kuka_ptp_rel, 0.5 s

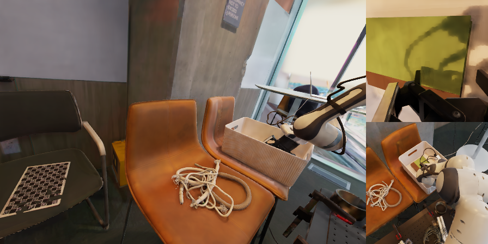R joints -49 48 20 -115 7 180 -143, 584 -293 -15, 39 3 -92, -91 -13 -39, 85. Camera 393 546 398, 68 -62 -39, -61 -78 16

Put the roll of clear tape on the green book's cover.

PTP_REL {A1 0.77, A2 -0.82, A3 -0.67, A4 0.09, A5 -0.26, A6 -1.21, A7 0.91}
GRIP(84.6)
